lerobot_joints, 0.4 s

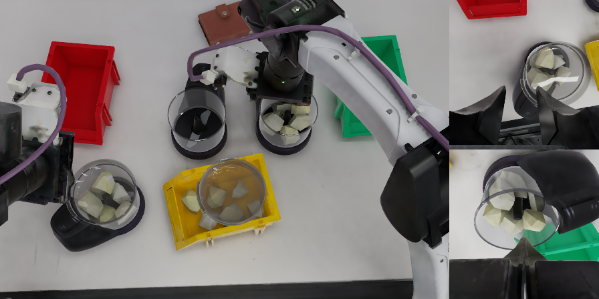R joints 32 125 116 -76 0 -51, 375 -105 119, 8 5 -100, 99 -13 8, 0. L joints -11 55 52 -49 0 -1, 230 263 172, 57 -10 -81, -18 -98 0, 40. Camera -1 13 868, 36 0 -93, -1 -100 0
{"right_j1.pos": 31.5, "right_j2.pos": 124.9, "right_j3.pos": 115.9, "right_j4.pos": -76.0, "right_j5.pos": 0.0, "right_j6.pos": -51.4, "right_grip.pos": 0, "left_j1.pos": -11.2, "left_j2.pos": 55.1, "left_j3.pos": 52.2, "left_j4.pos": -49.5, "left_j5.pos": 0.0, "left_j6.pos": -0.8, "left_grip.pos": 47}

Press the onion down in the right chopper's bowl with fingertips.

{"right_j1.pos": 31.1, "right_j2.pos": 126.6, "right_j3.pos": 113.1, "right_j4.pos": -71.7, "right_j5.pos": 3.4, "right_j6.pos": -57.9, "right_grip.pos": 0, "left_j1.pos": -11.2, "left_j2.pos": 55.1, "left_j3.pos": 52.2, "left_j4.pos": -49.5, "left_j5.pos": 0.0, "left_j6.pos": -0.8, "left_grip.pos": 47}
